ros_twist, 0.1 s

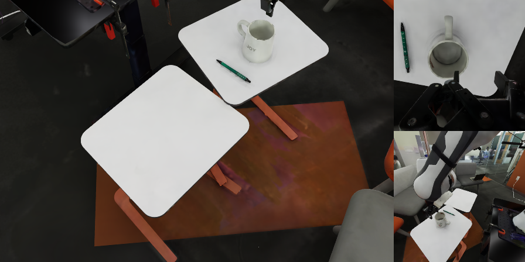R 584 199 179, 1 9 -100, -2 100 8, 61. Camera 1002 -605 1076, -31 33 -89, 74 67 0

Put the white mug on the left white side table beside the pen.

twist: {linear: {x: 0.004, y: 0.002, z: -0.002}, angular: {x: 0.04, y: -0.01, z: 0.00}}
gripper: {position: 0.060}
